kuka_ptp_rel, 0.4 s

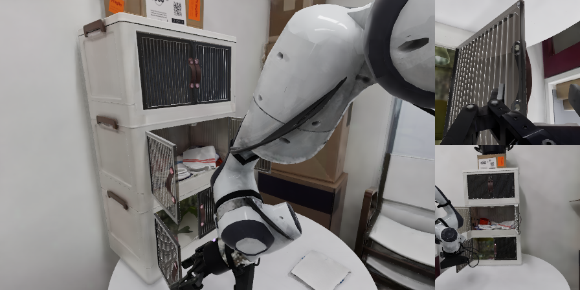R joints 56 26 -33 -134 136 141 -147, 541 261 172, 55 58 -60, -73 68 -2, 72. Camera 57 406 650, 85 -46 -26, -48 -87 -1

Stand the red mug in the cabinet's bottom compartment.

PTP_REL {A1 -0.94, A2 -5.27, A3 -3.50, A4 -4.32, A5 -2.71, A6 -0.41, A7 -1.18}
GRIP(72.2)
